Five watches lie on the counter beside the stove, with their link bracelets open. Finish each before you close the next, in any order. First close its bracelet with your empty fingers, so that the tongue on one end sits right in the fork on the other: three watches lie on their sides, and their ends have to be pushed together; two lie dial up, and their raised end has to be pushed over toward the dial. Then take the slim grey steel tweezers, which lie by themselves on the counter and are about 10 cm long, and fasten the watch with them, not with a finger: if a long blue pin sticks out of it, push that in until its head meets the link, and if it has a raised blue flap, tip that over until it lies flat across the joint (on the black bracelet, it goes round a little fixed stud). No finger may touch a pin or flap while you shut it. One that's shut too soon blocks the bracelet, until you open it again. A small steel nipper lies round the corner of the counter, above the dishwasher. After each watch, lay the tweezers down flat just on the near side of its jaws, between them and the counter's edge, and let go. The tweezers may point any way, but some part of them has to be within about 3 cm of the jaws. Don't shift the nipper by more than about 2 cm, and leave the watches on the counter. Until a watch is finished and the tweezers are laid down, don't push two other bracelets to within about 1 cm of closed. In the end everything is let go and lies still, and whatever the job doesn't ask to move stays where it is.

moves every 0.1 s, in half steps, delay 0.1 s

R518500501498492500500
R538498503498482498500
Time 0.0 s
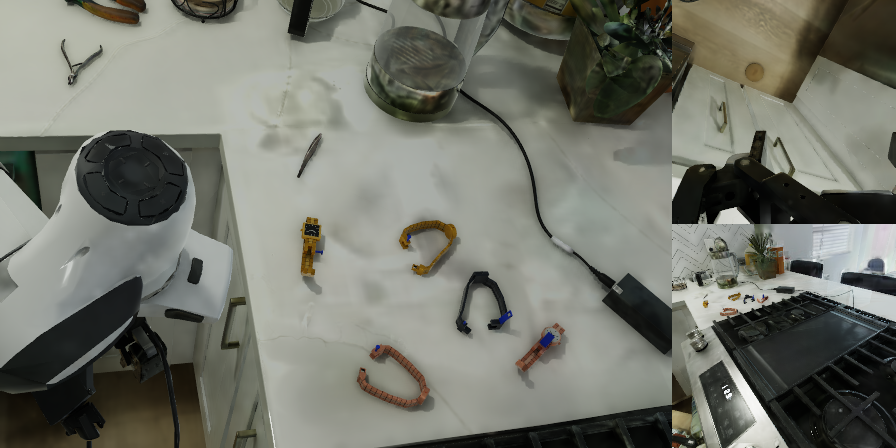C550 R480678350488596524437474574089e425596234

R580496506494464498500
R616494510492448495500
R651492517490434495500
R671494520486424495500
R681494523484418493500
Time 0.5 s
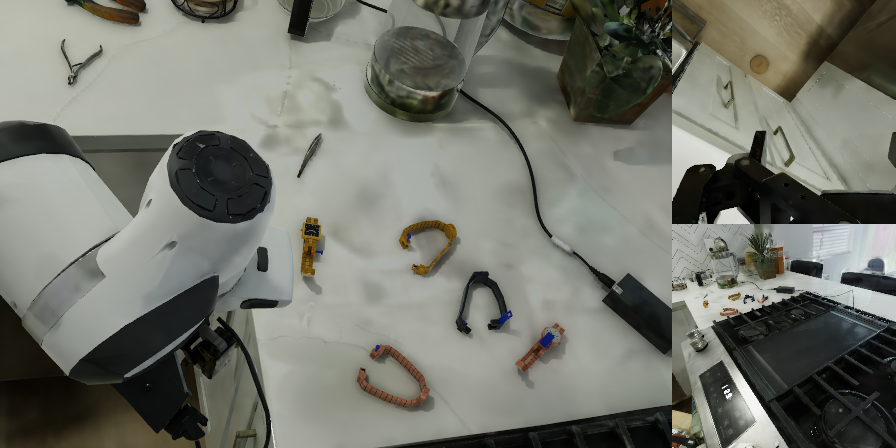C550 R496677349487597520420478556089e433591242

R683494527482416493500
R682494529485414491500
R683492527485414489500
R685490525487412489500
R685488523489412489500
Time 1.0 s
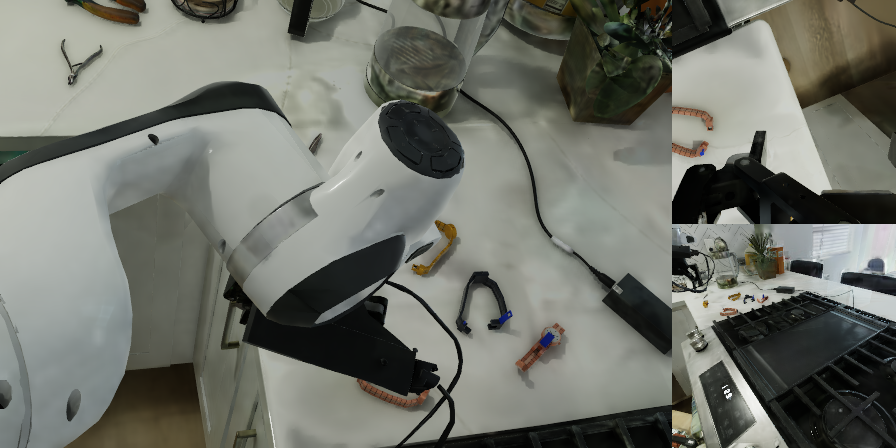C550 R525677352488599509402486516089e451584262

R685486523491412489500
R687486522491414487500
R683486521493416487500
R679488519495418488500
R659488516497426492500
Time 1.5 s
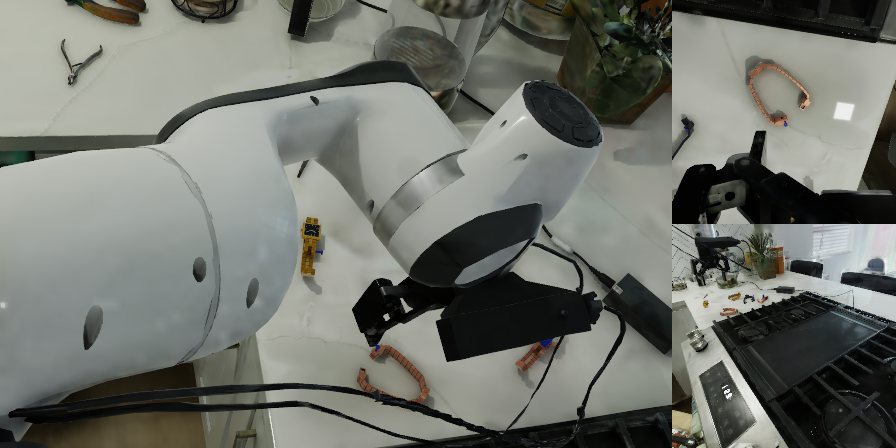C550 R557676355494600502407496465089e466586283

R639488516498436494500
R607488518500450498500
R581488518500462500500
R547488515502476502500
R525488514502484504500
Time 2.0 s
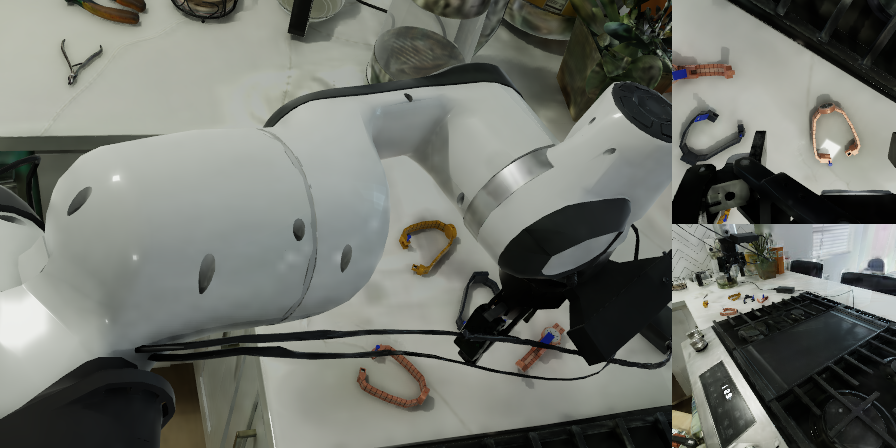C550 R582676356502600499427500432089e479594296

R509488511504490504500
R503486508504494504500
R501488508504496504500
R500488506504496504500
R502490504
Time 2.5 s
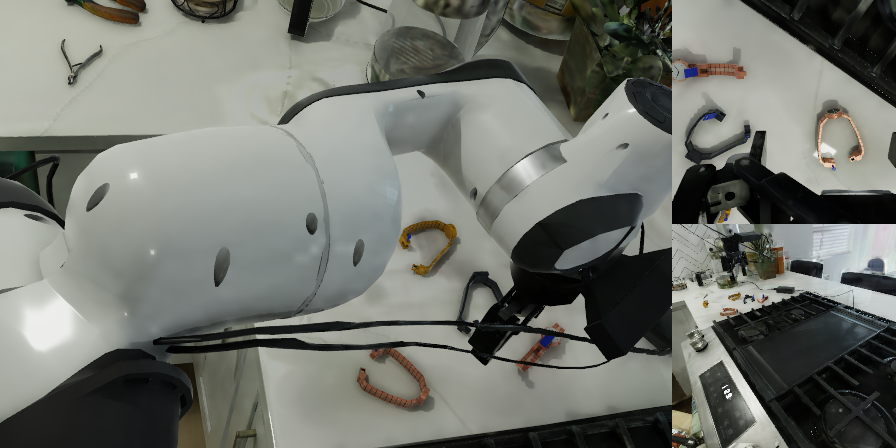C550 R584676357502600499429500429089e480595298

R502494504
hold
hold
hold
hold
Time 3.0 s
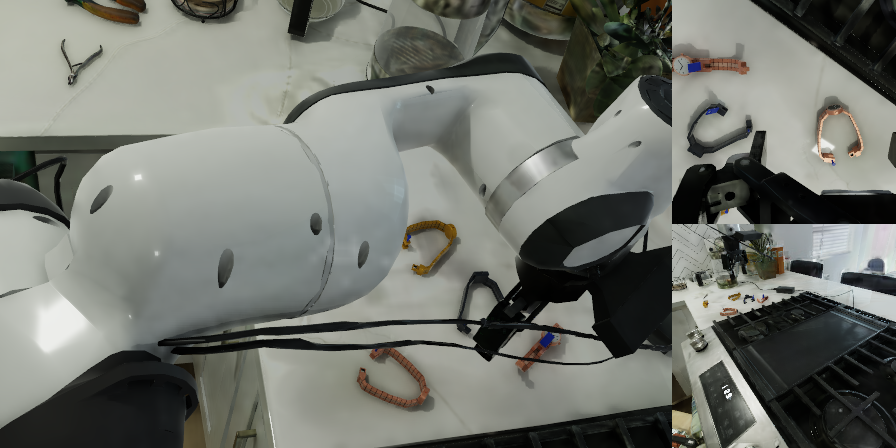C550 R585674358500600500431500428089e481596298

hold
hold
hold
R510518501500502500460
R520538503500502500460
R539574509500502500460
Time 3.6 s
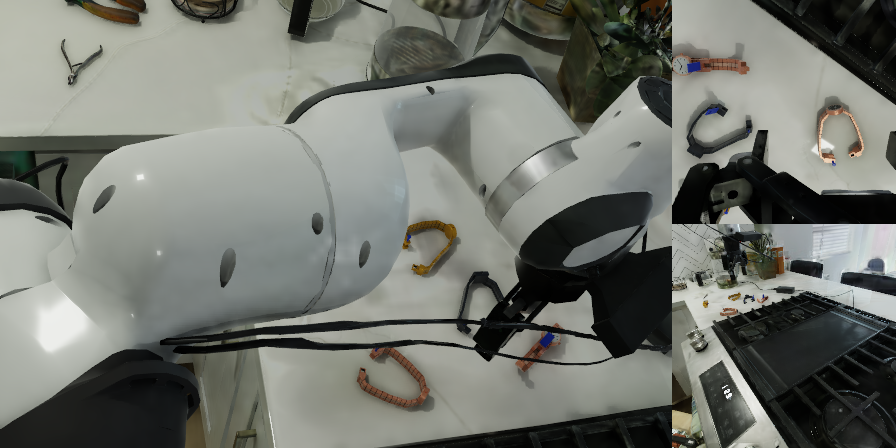C550 R585675358500600500430500428082e482596299

R559604514500500498460
R571618519500500496460
R575618521500500496460
R567596521500498496460
R557572520502498494462
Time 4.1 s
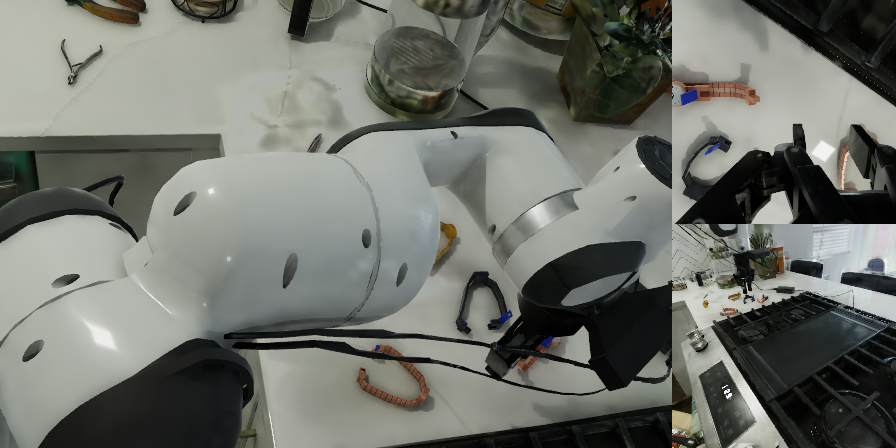C550 R592693359497600499430497429034e489603304

R543538519502498494471
R529512516502498494481
R519498513504500494491
R513492511504500494500
R509494509502500494500
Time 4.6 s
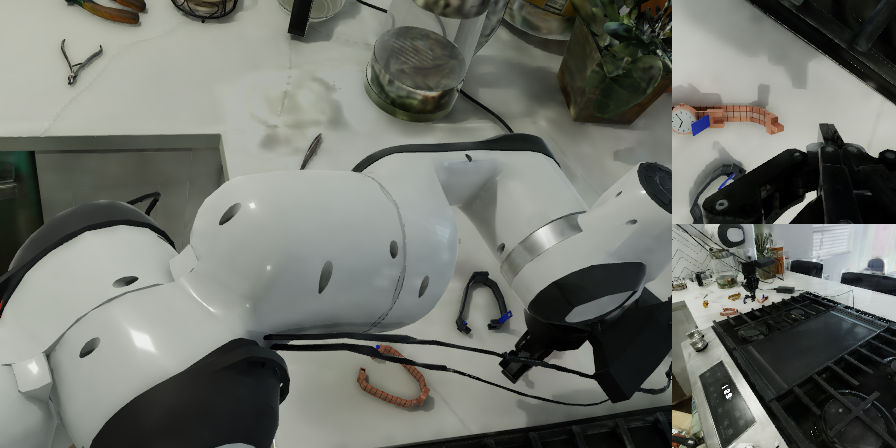C550 R597700360498600499430497429000e494609307

R508498507
R506500504
R504500502
hold
hold
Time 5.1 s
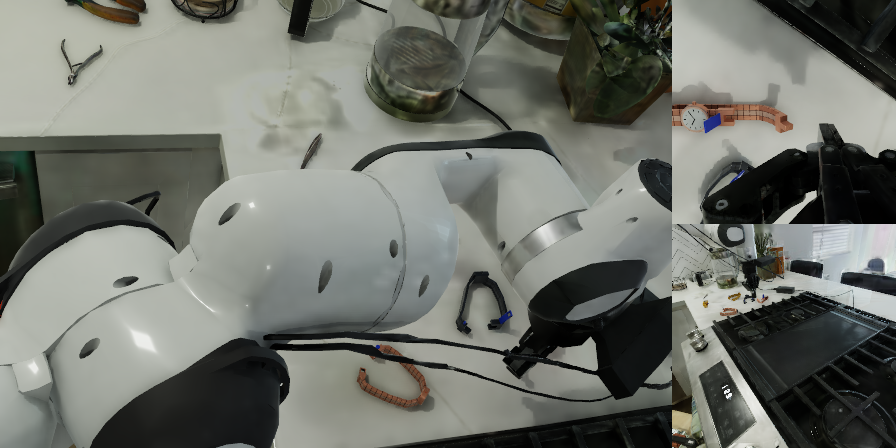C550 R599699361500600500430500428000e494609307

R496504498
R496504498
R496502498
R496500498
R496498498
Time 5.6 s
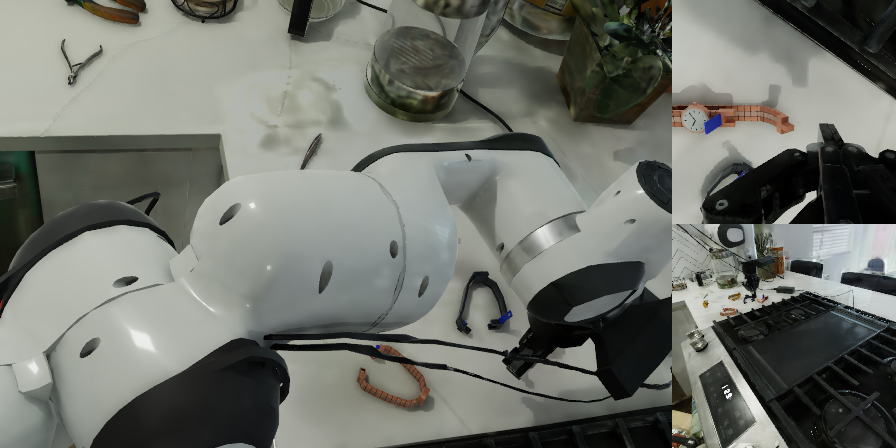C550 R599700361500600500430500429000e494609307

R498498498
R498498498
R498516498
R500536498
R506542504
R513540511
R524528522
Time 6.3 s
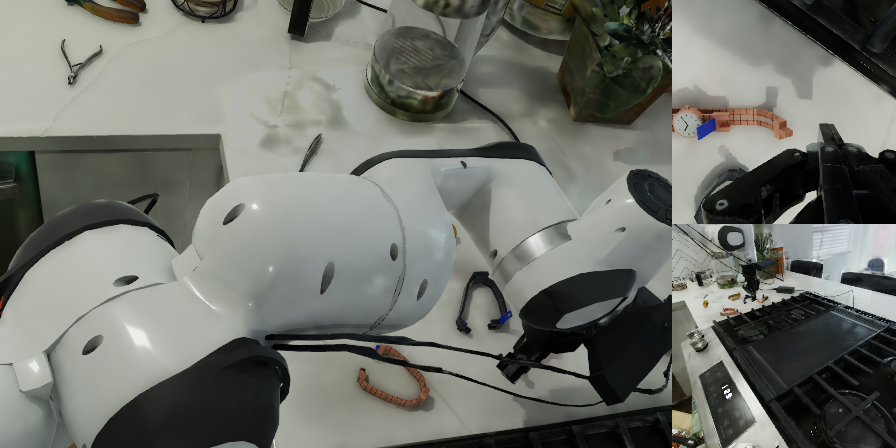C550 R598704361500600500430500428000e495609308

R532518528
R542510535
R545506537
R543506537
R542506535
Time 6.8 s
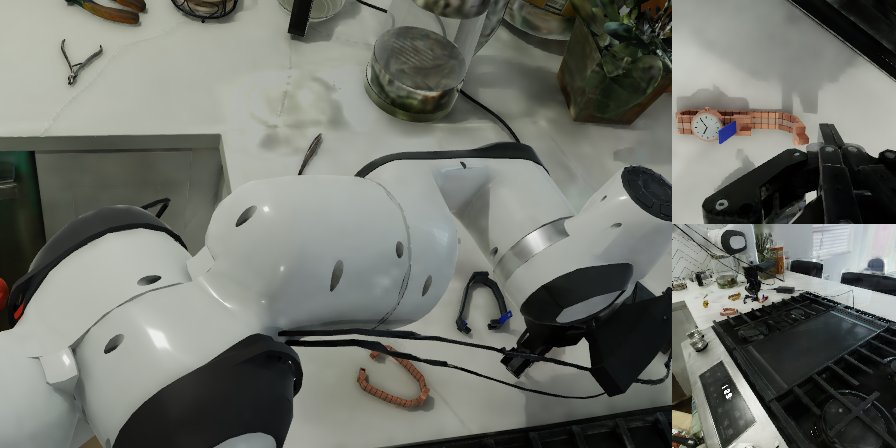C550 R601706365502600499431501427000e497612310

R530506526502504506500
R521506520502504506500
R513506513501504508500
R505504508501504508500
R503502508501504508500
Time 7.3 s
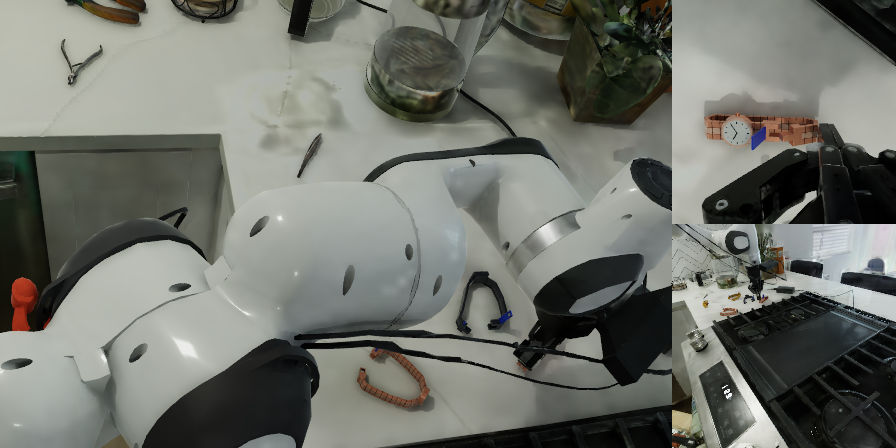C550 R606707368503600499432502427000e500618312

R502502506501504508500
R504500506502504506500
R507498509
R507494509
R504492506
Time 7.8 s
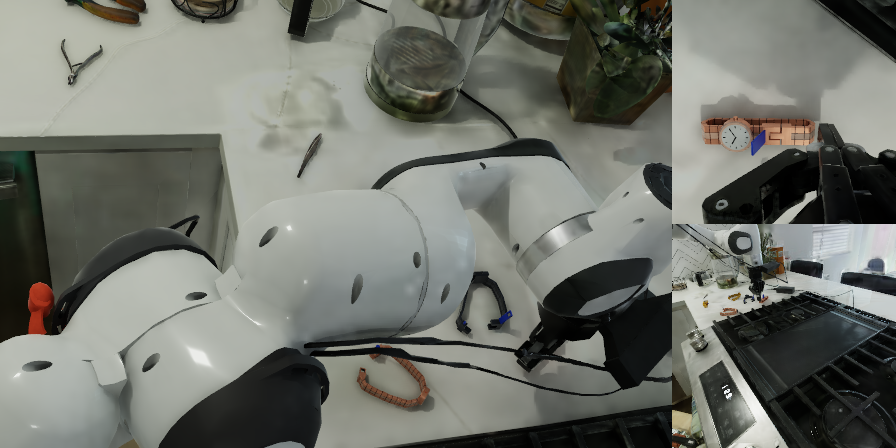C550 R606708369499600500431499428000e502620312

R500494504
R498496502
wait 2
R498500496
R498500496
R498500496
R498500496
R498500496
R498500496
R498500496
R496476500
R494450502
R465430534500514500530
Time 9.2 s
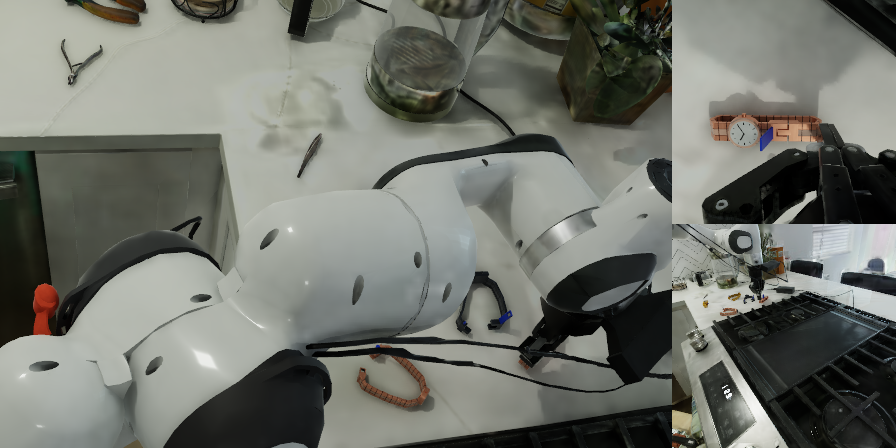C550 R607707370499600500431500428000e503621313

R441416566502528500530
R408432604504540502527
R384456630504548502518
R374480641504552502509
R370496639506556502500
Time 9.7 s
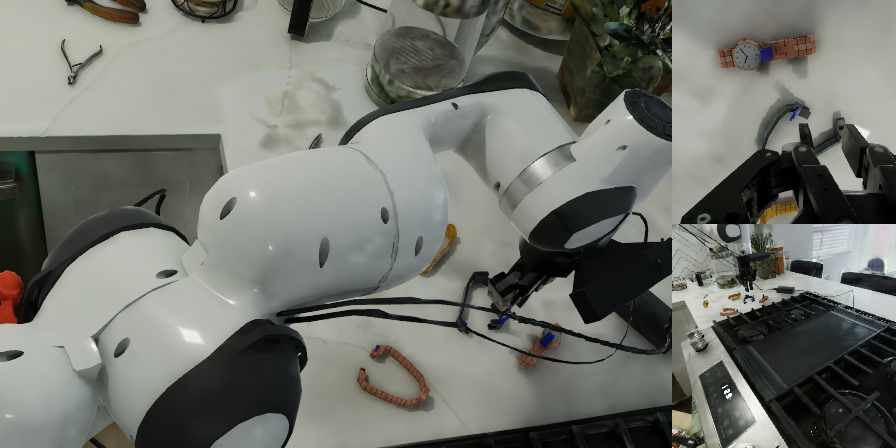C550 R597696382499600502419500441030e498618314

R372502633506556502500
R380500632508558501500
R384496632510558499500
R386494634510558497500
R386498634510558497500
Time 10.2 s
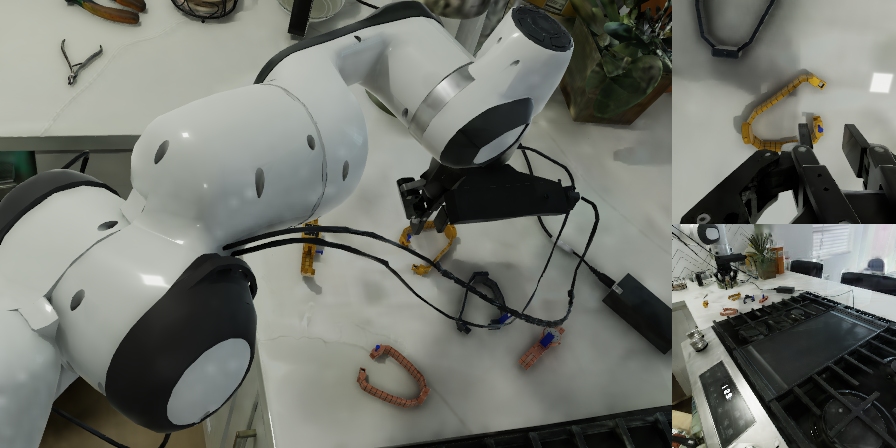C550 R572696409497600504404499473030e488617322

R388504636510560497500
R392516639510558495500
R398528641510558495500
R414538632509552493500
R429544625509546493500
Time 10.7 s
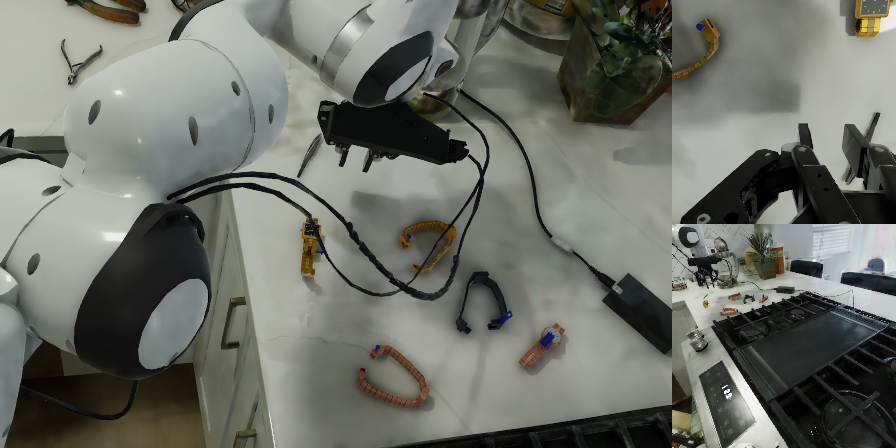C550 R546697435500600509401499513030e478619330

R452540603507536492500
R472532584507528490500
R494520558505516490500
R509508539505510490500
R516500525505504492500
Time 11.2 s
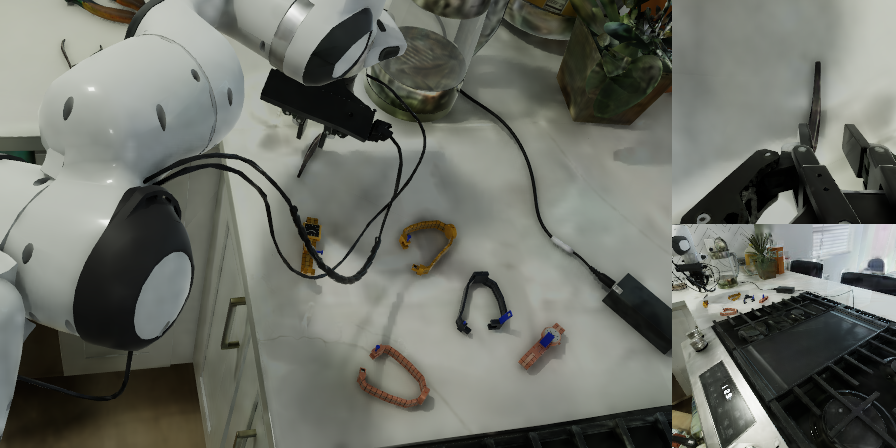C550 R534704449502599511405499532030e474626336

R517498519503502492500
R515498519503500492500
R511500519502500494500
R507502515
R505504510
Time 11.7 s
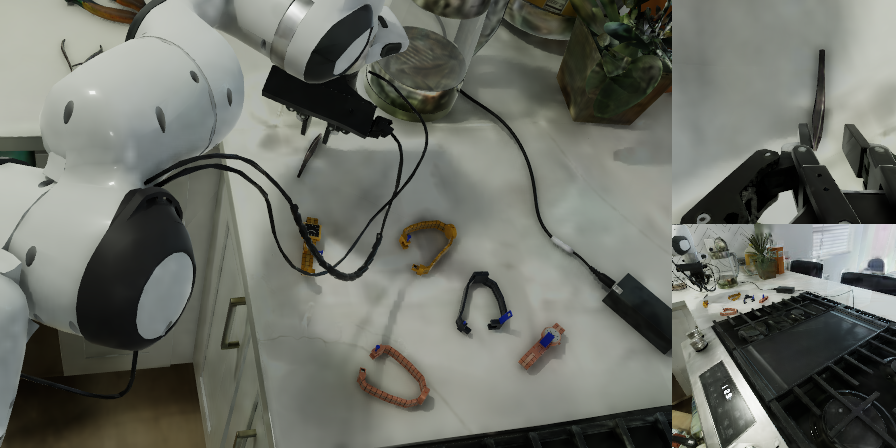C550 R535703450504599512406500534030e475628337

R504502506
R502500504
hold
hold
hold
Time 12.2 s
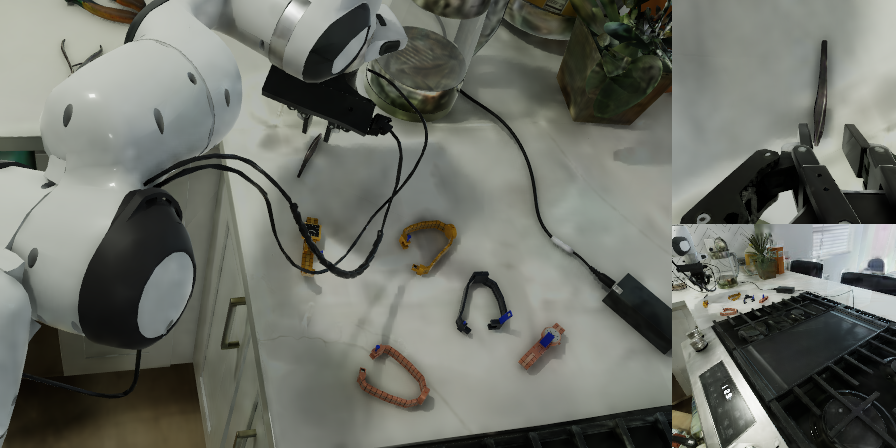C550 R536704452506599512406501533030e475630338

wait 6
R496514494
R493528489
R491538485
R489542483
R487532483
R489522485
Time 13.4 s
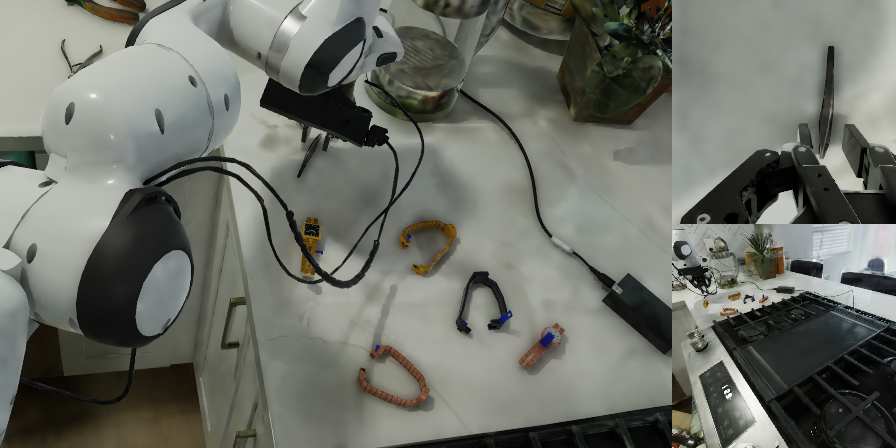C550 R536708452506599512406502534030e474630338

R489512489
R491508489
R491508491
R491510491
R491508491
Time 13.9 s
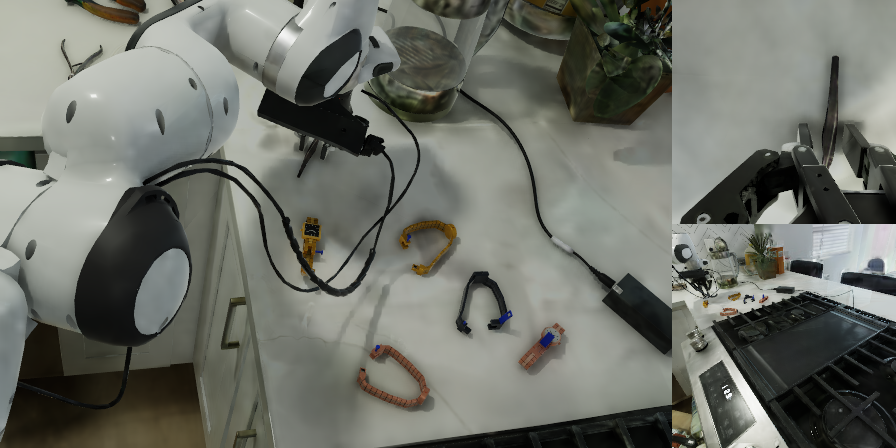C550 R536712451507599512406502534030e474630338

R488504493
R488502493
R488502493
R488502493
R488502493
R490502493
R490502493
